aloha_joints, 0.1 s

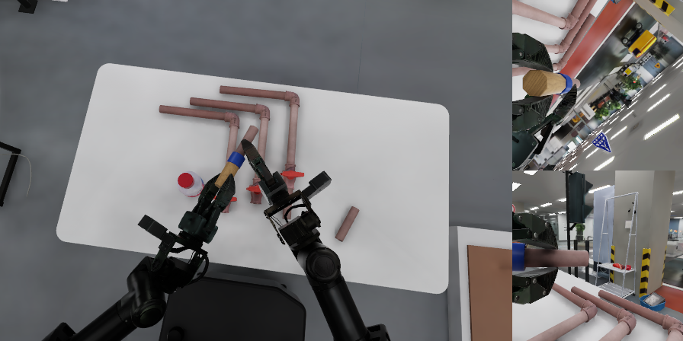R joints -18 -20 31 -97 -113 8 -18, 582 16 192, 77 61 -21, -15 -15 -98, 25. L joints 3 30 -37 -117 62 -12 22, 491 50 201, 94 -34 -10, -17 -68 71, 32. Camera 358 -42 964, 20 3 -98, 14 -99 0
[0.051, 0.523, -0.648, -2.047, 1.079, -0.211, 0.381, 0.33, -0.312, -0.353, 0.542, -1.691, -1.972, 0.139, -0.322, 0.26]

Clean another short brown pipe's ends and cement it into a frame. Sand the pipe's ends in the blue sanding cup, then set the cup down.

[0.017, 0.568, -0.670, -2.047, 0.922, -0.155, 0.431, 0.00, -0.313, -0.354, 0.546, -1.689, -1.977, 0.147, -0.319, 0.00]
